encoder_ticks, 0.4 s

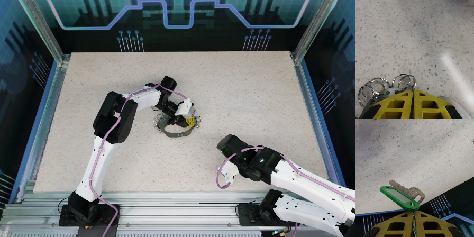R joints 50 53 35 -47 35 -96, 205 -216 128, 66 -11 -75, 54 77 35, 3. L joints -29 142 103 -39 57 74, 358 -53 21, -32 -78 -55, -93 37 2, 2. Camera -159 -2 953, 50 1 -86, 0 -100 -1
2616,2652,2445,1513,2452,956,3,1717,3667,3219,1606,2696,2895,2

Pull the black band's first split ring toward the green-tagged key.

2616,2652,2444,1513,2452,956,0,1717,3667,3219,1606,2696,2895,0
